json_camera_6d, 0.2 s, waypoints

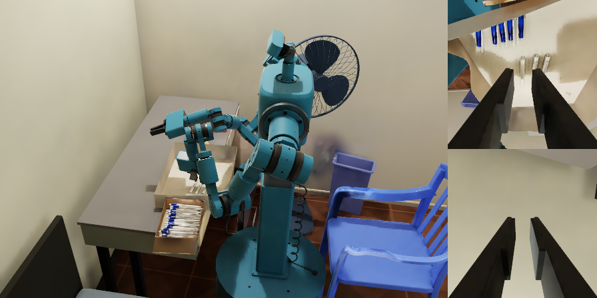R -317 -79 1943, -94 29 16, 6 62 -78, 14. L -109 129 1862, 8 62 78, -96 -16 23, 17. Camera 1290, 0 -83 -56
{"right": {"position": [-0.317, -0.079, 1.943], "rotation": [0.328, 0.725, 0.606, 0.063, 0.623, -0.780], "gripper": 0.014}, "left": {"position": [-0.109, 0.129, 1.862], "rotation": [-0.271, 0.767, -0.582, -0.959, -0.161, 0.233], "gripper": 0.017}}

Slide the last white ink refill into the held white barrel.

{"done": true}
